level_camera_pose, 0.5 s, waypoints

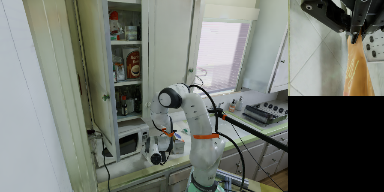R 39 897 984, -10 59 80, -15 -80 57, 2. Camera 983, 0 37 93, 100 0 0
R510724496490559580485420557002

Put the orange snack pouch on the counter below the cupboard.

R509728495487558581487418556000
